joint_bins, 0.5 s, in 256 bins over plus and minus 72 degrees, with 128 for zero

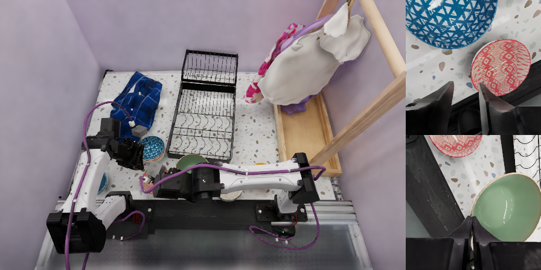R joints 92 98 96 -63 26 13, 54 68 201, 42 39 -82, 89 -35 29, 3. L joints 2 56 45 -63 21 20, 158 259 110, 27 -35 -90, -38 -89 23, 35. Camera -178 4 944, 49 0 -87, 0 -100 0

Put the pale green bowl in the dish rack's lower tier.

85 127 113 154 105 89 0 129 128 128 128 129 128 104
